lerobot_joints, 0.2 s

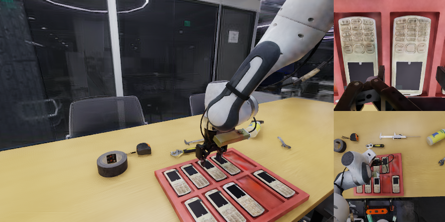R joints -4 19 7 -134 -11 154 13, 517 41 47, 0 -2 -100, 1 100 -2, 73. Camera 67 458 473, 86 -40 -31, -42 -91 0
{"j1.pos": -3.7, "j2.pos": 18.9, "j3.pos": 7.3, "j4.pos": -134.1, "j5.pos": -10.6, "j6.pos": 154.3, "j7.pos": 13.1, "grip.pos": 87}

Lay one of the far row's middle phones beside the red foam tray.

{"j1.pos": -4.3, "j2.pos": 20.7, "j3.pos": 7.6, "j4.pos": -135.2, "j5.pos": -9.8, "j6.pos": 156.9, "j7.pos": 12.3, "grip.pos": 88}
